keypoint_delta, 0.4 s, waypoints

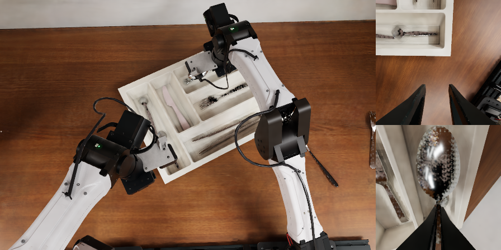R 91 809 523, -5 95 32, -42 -31 85, 6. L -105 757 172, 17 98 9, 47 0 -88, 35. Camera 894, 0 93 37, 100 0 0

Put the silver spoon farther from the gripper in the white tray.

R495526507494499498498504488 L500500500502500496498500504
